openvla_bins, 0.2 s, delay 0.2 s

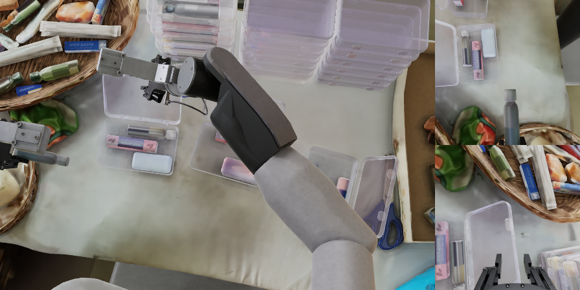R -139 -133 1059, -45 -11 89, 25 -97 0, 32. L -360 13 971, 26 25 93, -19 96 -20, 22. Camera 1118, 0 -21 -98

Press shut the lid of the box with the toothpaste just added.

127 144 116 128 129 128 111 128 128 128 128 128 128 41
